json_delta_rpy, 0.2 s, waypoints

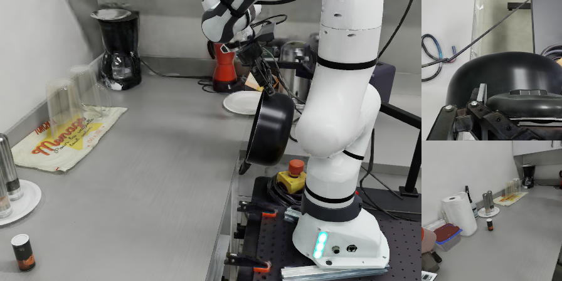R 156 -418 292, -58 2 -81, -1 100 3, 83. Camera 112 862 834, 16 -85 -50, -98 -18 0

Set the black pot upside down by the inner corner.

{"arm": {"position": {"x": 29.2, "y": -2.1, "z": -1.8}, "rotation": {"roll": -1.5, "pitch": -0.6, "yaw": -0.9}, "grip": 0.48}}
